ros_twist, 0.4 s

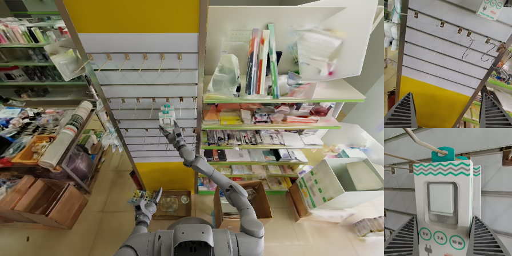R 729 180 1480, 88 47 -2, 47 -88 -2, 99. L 348 265 1242, 92 0 -39, 13 -95 29, 119. Camera -116 6 2311, 70 0 -72, 0 -100 0

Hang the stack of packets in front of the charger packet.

right_twist: {linear: {x: 0.000, y: 0.001, z: 0.001}, angular: {x: 0.00, y: -0.02, z: -0.02}}
right_gripper: {position: 0.116}
left_twist: {linear: {x: 0.000, y: 0.000, z: 0.000}, angular: {x: 0.00, y: 0.00, z: 0.00}}
left_gripper: {position: 0.119}
